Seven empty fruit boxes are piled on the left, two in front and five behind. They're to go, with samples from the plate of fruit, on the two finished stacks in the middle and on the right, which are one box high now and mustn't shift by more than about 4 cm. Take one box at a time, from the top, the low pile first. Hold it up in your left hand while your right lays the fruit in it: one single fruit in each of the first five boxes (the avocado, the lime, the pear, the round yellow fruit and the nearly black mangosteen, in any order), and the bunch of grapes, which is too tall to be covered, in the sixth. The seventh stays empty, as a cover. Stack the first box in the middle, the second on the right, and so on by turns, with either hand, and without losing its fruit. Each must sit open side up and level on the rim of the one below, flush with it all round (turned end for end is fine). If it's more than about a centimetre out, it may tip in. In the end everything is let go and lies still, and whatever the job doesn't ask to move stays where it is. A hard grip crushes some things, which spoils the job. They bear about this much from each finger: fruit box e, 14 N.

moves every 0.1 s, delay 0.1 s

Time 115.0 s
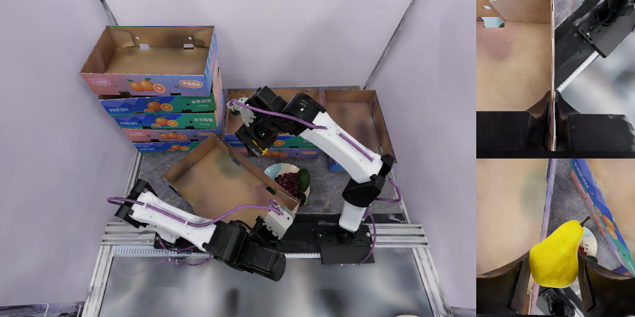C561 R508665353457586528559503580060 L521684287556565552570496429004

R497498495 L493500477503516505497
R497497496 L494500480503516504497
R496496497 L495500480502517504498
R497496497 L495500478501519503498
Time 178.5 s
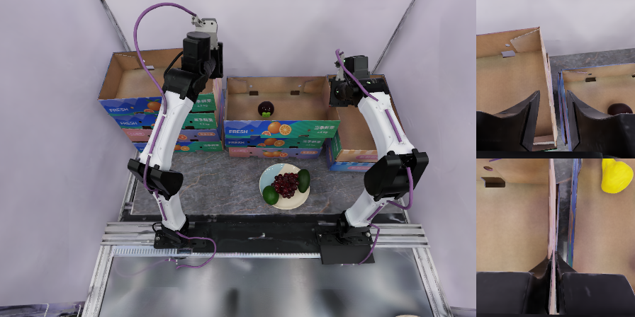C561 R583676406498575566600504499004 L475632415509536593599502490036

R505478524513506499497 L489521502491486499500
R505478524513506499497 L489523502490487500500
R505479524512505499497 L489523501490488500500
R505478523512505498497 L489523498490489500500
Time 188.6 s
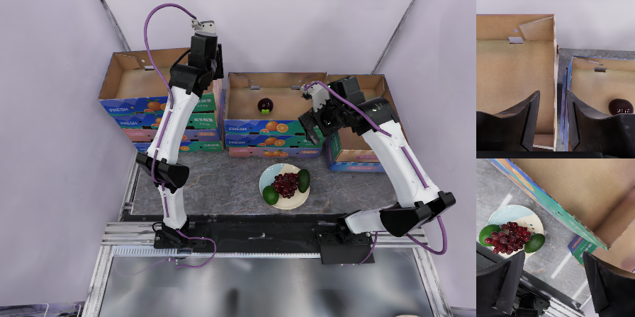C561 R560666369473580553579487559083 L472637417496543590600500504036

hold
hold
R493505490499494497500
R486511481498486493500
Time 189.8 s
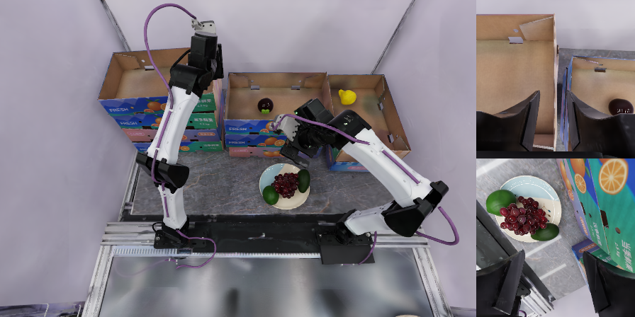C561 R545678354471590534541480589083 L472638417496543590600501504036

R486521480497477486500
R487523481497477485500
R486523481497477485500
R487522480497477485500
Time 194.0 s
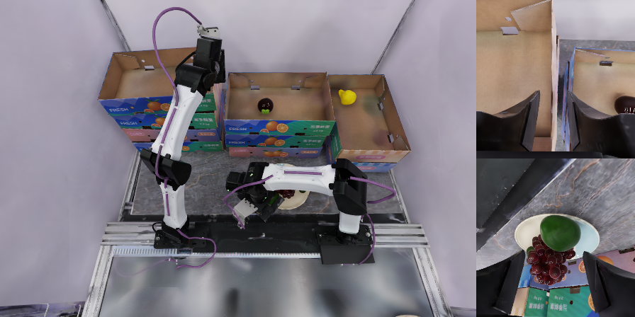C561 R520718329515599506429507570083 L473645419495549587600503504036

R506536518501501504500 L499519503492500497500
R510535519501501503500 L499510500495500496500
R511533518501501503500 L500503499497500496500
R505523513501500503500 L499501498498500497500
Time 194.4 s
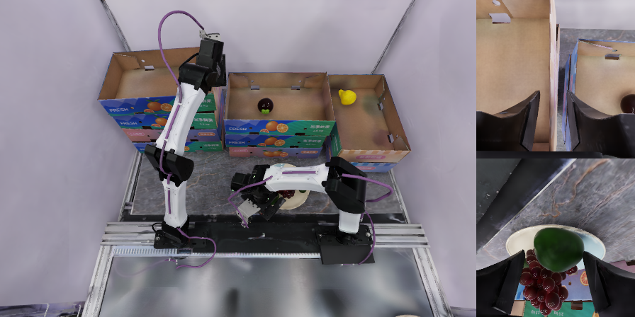C561 R523729332514599506429505571083 L473653421495557582600503504036

R503515508 L499501498
R501508505 L499501498
R502506504 L499501498
R504506503 L499501498498500498464
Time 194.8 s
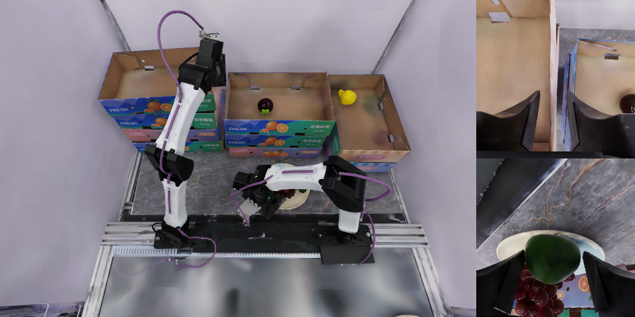C561 R522732334512599507429503570084 L473653421495557582600503504036

R505506503 L499501498499500498464
R505505502500501500460 L498498499500500499477
R503503501500501500460 L497496500
R501502500500500500460 L498487500504500501500
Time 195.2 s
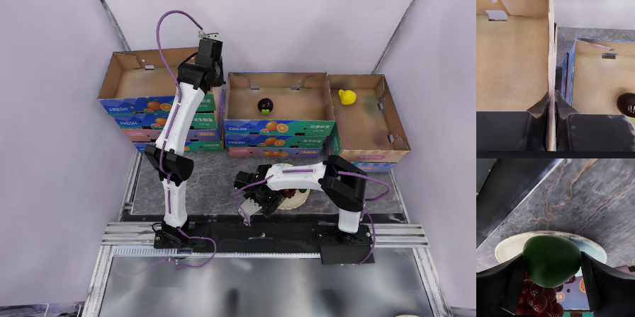C561 R523733335512599507429503570072 L473653421497558582600500504004

R501501500500500500460 L498478500507500501500
R500498498500500500460 L498476500508500501498
R499495497500500500460 L497474500508499501498
R493482492 L498474500508499501498
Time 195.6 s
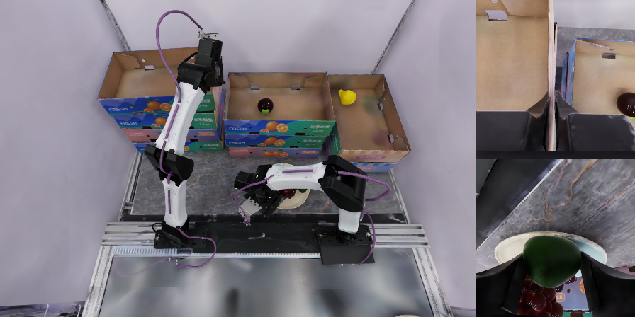C561 R523734335512599507429503570071 L473653421497558581600500503004

R486470487 L498475500508499501498
R487470488 L498480501507499501498
R485461487 L498484501506499502498
R491457487 L498484501506499502498
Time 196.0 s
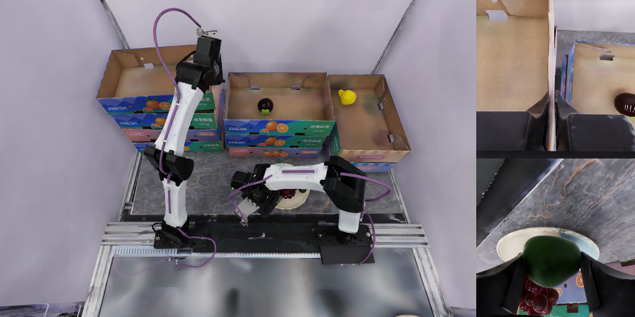C561 R520729334511599508428503570071 L473650420497556583600499504004

R494456488 L498484501506499502498
R496451489500502501490 L498485502506499502498
R501449490500502501490 L498485502506500501498
R503447491 L499485502506500501498
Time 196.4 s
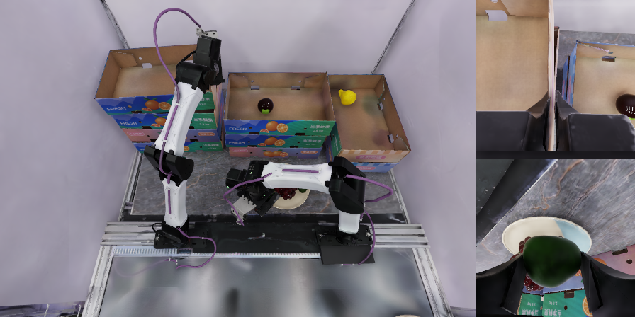C561 R517720333511599508428503570071 L472650420496556583600501505004

R502451492501502503490 L500487501505501500498
R503457492 L500490499503501500498
R504463491 L500492497
R503466492 L500494496
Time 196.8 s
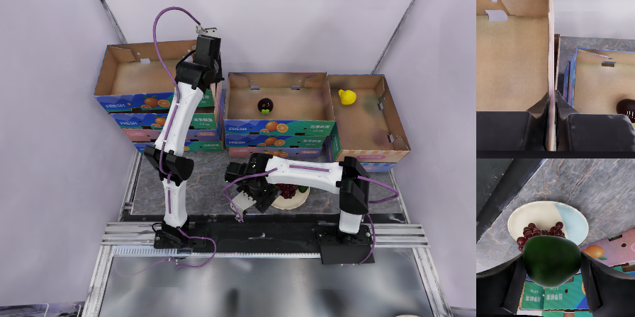C561 R517710333510599508429501570071 L472648422495553585600501505004

R501469492 L500495496
R501472493500500503490 L501497497
R501474493 L501499498
R501475493501500503490 L501502499
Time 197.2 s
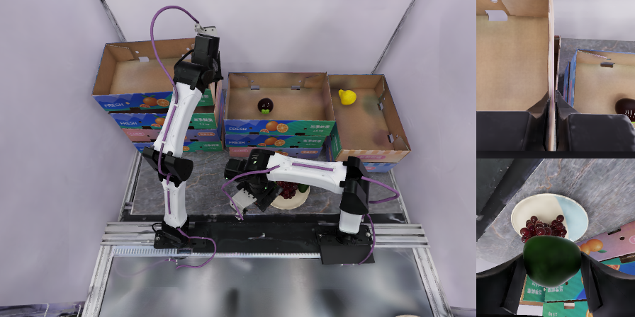C561 R518704333511599508429502571071 L472646421495551586600501505004

R500474493501500504490 L502504500
R499474493501500504490 L502504500
R499476493501500504490 L502504500
R499479493501500504490 L502504500
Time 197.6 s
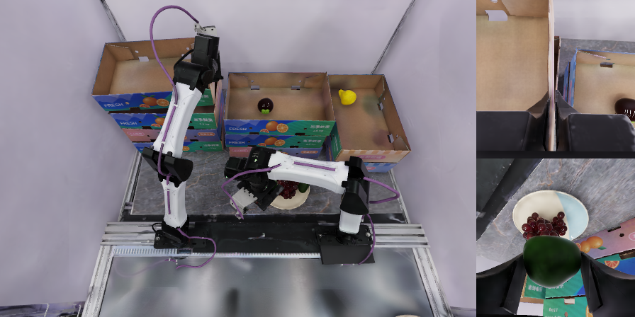C561 R518702332511599508429502571071 L472646421495551586600501505004

R499482493501500503490 L501504500
R499483493501500503490 L501504500
R499483493501500504490 L501504500
R498484494501501504490 L501504500
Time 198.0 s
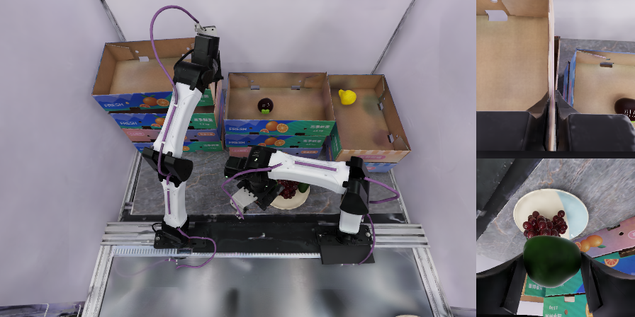C561 R518700332511599508429502570071 L472646421496551586600501505004

R499486495501501504490 L501504500
R500490497 L501503500
R501497498 L500504500
L500503500
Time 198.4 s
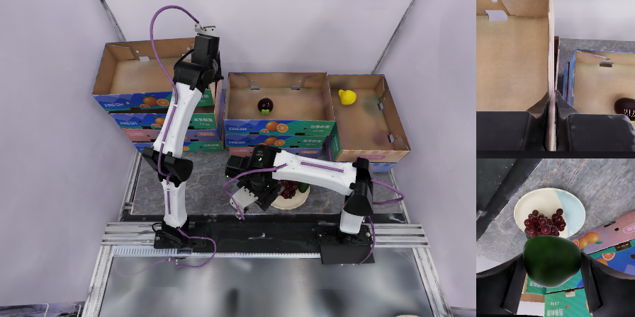C561 R518696331507599509429499571071 L472646421496551586600501504004

R499503500 L500503500
R499503500 L500503500
R499503500 L500503500
R499503500 L500503501
R499503500 L500502501
R499502500 L500502501
R499502500 L500502501
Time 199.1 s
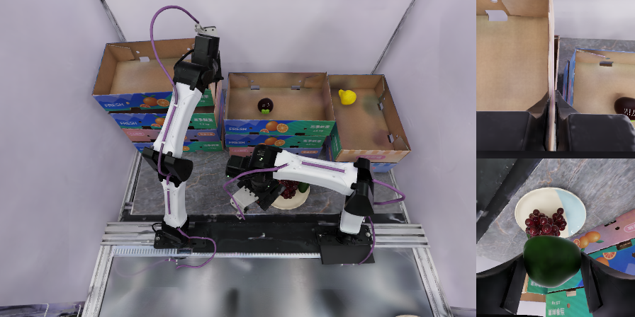C561 R518696331507599509430499571071 L472646421496552585600501504004

R499502500
R499502500
R499502501
R499502501
R499502501
R500502500
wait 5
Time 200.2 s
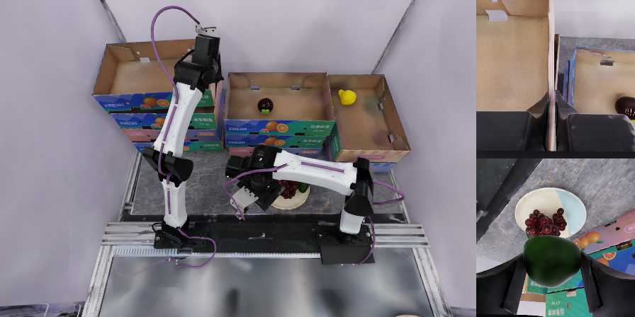C561 R518696331508599509430499571071 L472647421496552585600501504004

hold
L500498500
R499496502499504502490 L501499490498500500498
R498491505499509505490 L502501481495500500498
R498485508498514508490 L503501466494501500498
R497479510498517511490 L503498454495502500498
R498482509499514509490 L500494460497501500498
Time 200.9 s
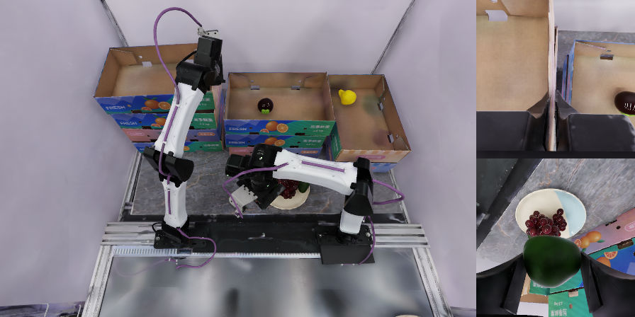C561 R517695331505600508434497575071 L474650417496557582600502503004

R501480509498515509490 L500480457
R502478508498517511490 L502473459503500498498
R502478508498516510490 L501483464
R504477510498518512490 L502484461500501501498
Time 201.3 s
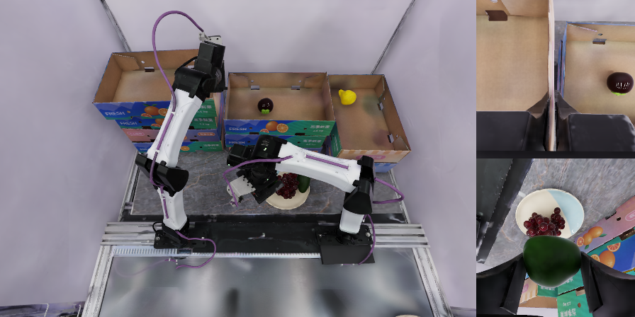C561 R517692334500600507444494583071 L477646407500557582600500500004

R504475510498519514490 L502482460500500502498
R504477508498516513490 L499486467
R504476510499517515490 L500483462500500503498
R503477510499518516490 L499477460501501502498
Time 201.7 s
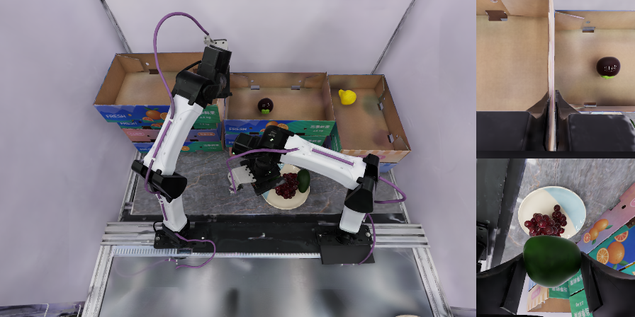C561 R519689337495600505458493591071 L482644398504558581600500496004

R502480510500516515490 L496474461
R503484512500517516490 L495470456503501500498
R503490513499517515490 L492472453502501500498
R503493512499516514490 L489477455
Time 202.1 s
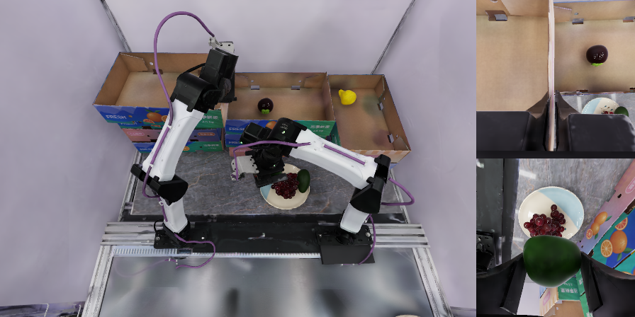C561 R521686340486599506472491596071 L486639388507558581600500491004

R502497515499517516490 L493477454501502502498
R501500515500517517490 L496479453501504502498
R501499514500515516490 L495484459501504503498
R499500517501515517490 L495487457500506503498
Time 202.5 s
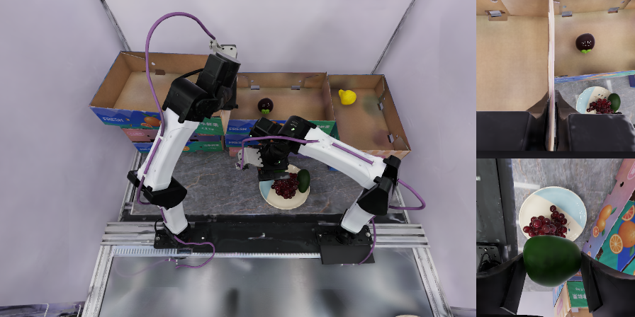C561 R524688343480598506486491599071 L489633378512557581599499486004

R497503518501515518490 L494488456501507503498
R498505517501513517490 L494488460501506502498
R498508519501513517490 L493489457502507502498
R496510521502513518490 L492492456501507502498
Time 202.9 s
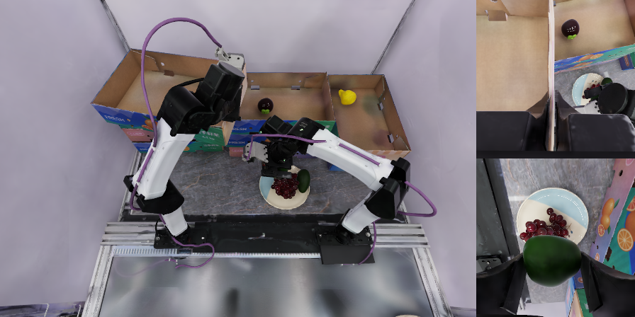C561 R528694347472596507503493600071 L493630364522557579596499473004

R495509519502511517490 L491496462501505503498
R495510521502511516490 L493499460500507503498
R493511522503510517490 L493503461500507504498
R493510521503509516490 L495506464500507505498
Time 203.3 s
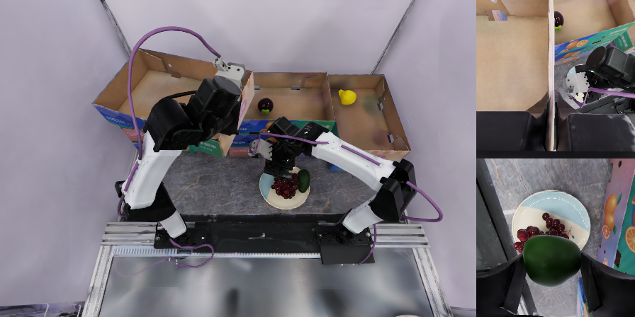C561 R530701351466593509514496599071 L495626351532556577593498463004

R492508521503510516490 L497507462500508505498
R488504523503510516490 L497508463501507504498
R487501523503510516490 L497509465501506504498
R487499522502510514490 L498512464501506504498
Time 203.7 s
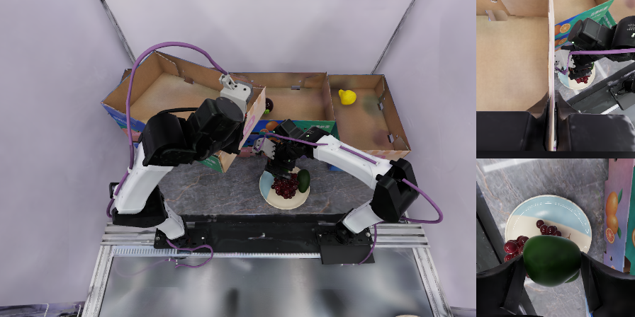C561 R531709354460591511523499597071 L499627338542556571587498450004

R486498520502509513490 L498513465502505503498
R486499519501508511490 L499516464502505504498
R487500516500507509490 L500517464502505503498
R488498515499506508490 L500516467503504502498
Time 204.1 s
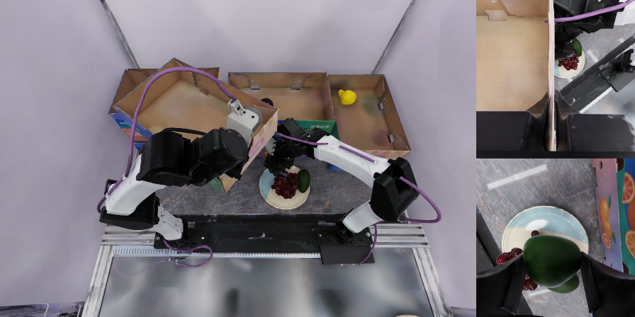C561 R529710358455588515530500595071 L502630325550557565580498440004

R488495513499505507490 L499519468503503503498
R489492512501504507490 L497513481504500502498
R487485513501505507490 L496514482504499501498
R485477514502506507490 L495517480504499502498
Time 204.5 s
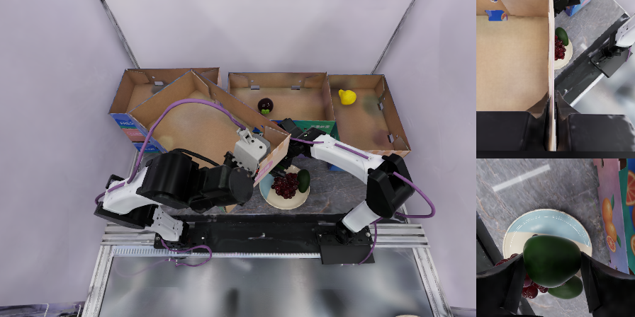C561 R528713359455588513534504594071 L506635310557558558573498431004

R484473514501507507490 L496520473504501502498
R486476511501505506490 L496515480504500501498
R490475507500505504490 L493519484505499501498
R491474504500505503490 L490522485505498501498
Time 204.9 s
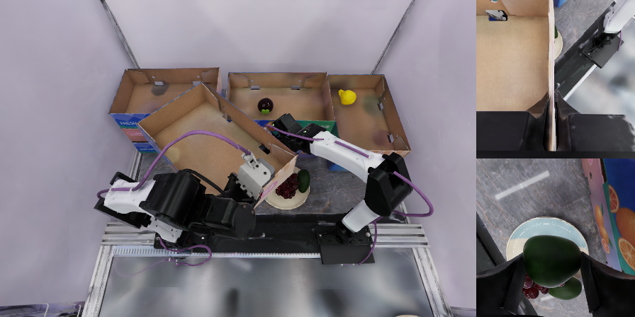C561 R525708361452587515539505592071 L508640299561559554568497427004

R490469503500506503490 L490526479506500501498
R490472503501505503490 L492519485505499500498
R492470501501505502490 L491519486505499500498
R494466500500505501490 L490520486505499499498
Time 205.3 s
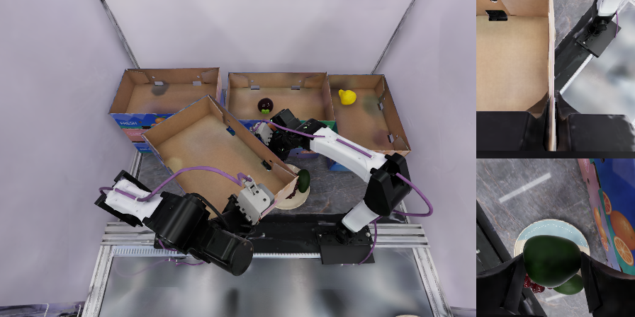C561 R523703361452586516542507591071 L507647290562560551564499423004

R493460500501505501490 L489525480506500499498
R494467501501505501490 L490519487506500499498
R495467499501505500490 L491521491506500499498
R497465498500505499490 L491524492507500498498
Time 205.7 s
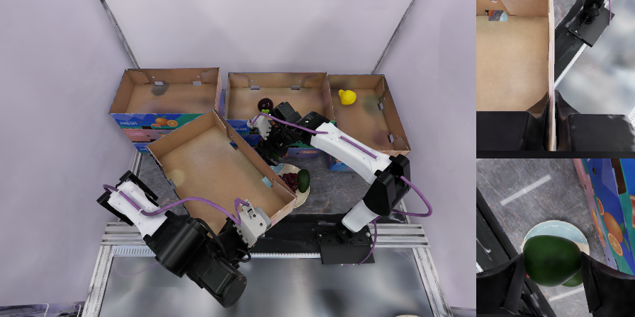C561 R521693360452586517545507589071 L505654280565560547560497420004

R495456498501506500490 L490532487508502499498
R496462500502505501490 L492523491507502499498
R497462497502505500490 L494525496506503498498
R497463496501506499490 L496528499506504497498
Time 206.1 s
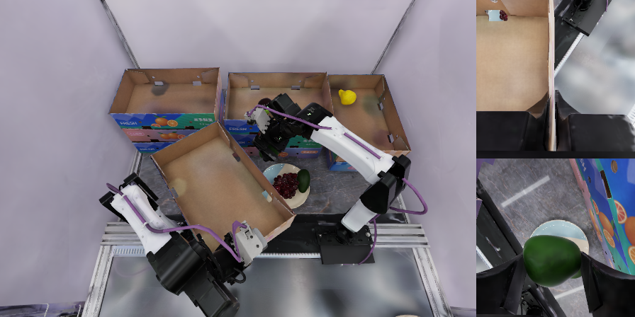C561 R520683359453586519547507588071 L503663272567560544556499417004

R494455495501506500490 L494538497507506498498
R496463497502505501490 L496527499506505497498
R496464494502506501490 L501525494506508497498
R495465492502507500490 L505526491506510497498
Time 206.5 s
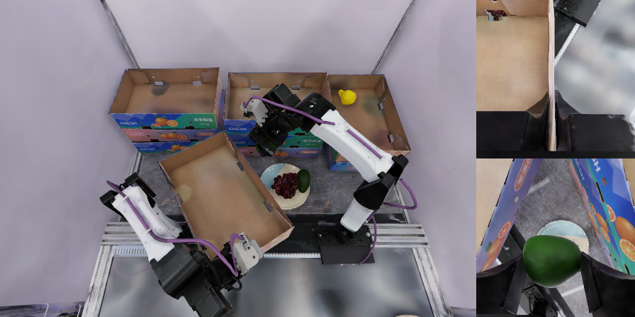C561 R517672358454586521550506586071 L502674268569560540551498414004

R492464493502507500490 L504528491507512498498
R485467490503508501490 L510523495507516499498
R485475488503508501490 L515515500507517499498
R487483489503508501490 L515508503506517499498
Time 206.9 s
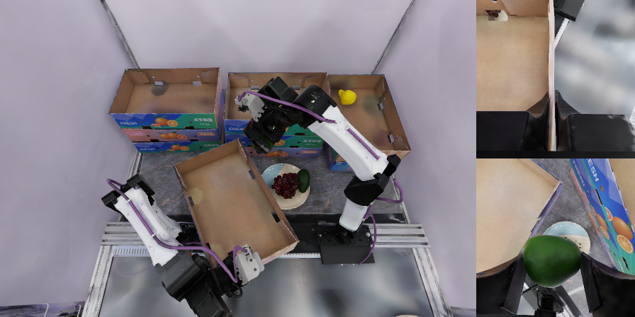C561 R513663355454586524553504585071 L504682264575558532541498409004

R487490492503507501490 L516503509505515500498
R490493496503508502490 L514502512506513501498
R489493499504507503490 L512503514506512501498
R488493500504506504490 L508504513506511502498
